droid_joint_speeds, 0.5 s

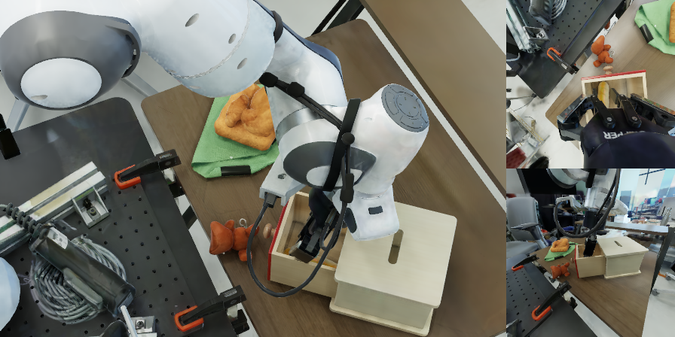R joints -7 28 -4 -122 2 131 33, 475 -88 70, -31 7 -95, 68 71 -17, 38. Camera 179 -639 1265, 20 50 -85, 93 -36 1

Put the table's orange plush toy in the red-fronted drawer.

[0.01, -0.10, -0.01, 0.03, -0.01, -0.13, 0.00, 0.57]
